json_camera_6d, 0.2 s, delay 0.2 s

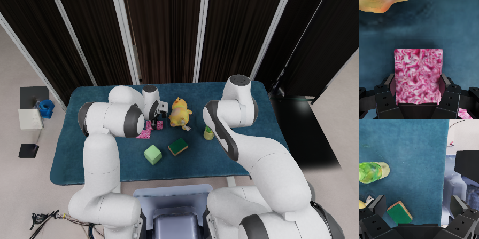R 202 46 1013, -1 56 83, 8 83 -55, 85. L -153 28 1375, 0 57 82, -2 82 -57, 55. Camera 1188, 2 -55 -83
{"right": {"position": [0.202, 0.046, 1.013], "rotation": [0.997, -0.058, 0.049, 0.075, 0.829, -0.553], "gripper": 0.085}, "left": {"position": [-0.153, 0.028, 1.375], "rotation": [1.000, 0.020, -0.011, -0.023, 0.821, -0.570], "gripper": 0.055}}

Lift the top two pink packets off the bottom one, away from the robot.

{"right": {"position": [0.202, 0.046, 1.013], "rotation": [0.997, -0.058, 0.049, 0.075, 0.829, -0.554], "gripper": 0.085}, "left": {"position": [-0.151, 0.022, 1.387], "rotation": [1.000, 0.007, 0.017, 0.003, 0.832, -0.555], "gripper": 0.015}}
